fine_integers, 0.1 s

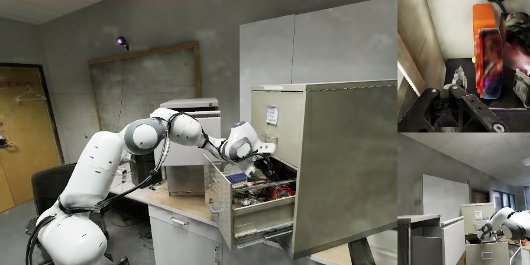R 711 -386 321, 34 -39 -86, 73 68 -2, 66. Camera -173 -562 784, 81 54 -23, 55 -84 -5
71091,-38575,32148,10469,24246,-3138,6562

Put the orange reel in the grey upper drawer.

72360,-39649,29863,10460,24070,-3003,6532
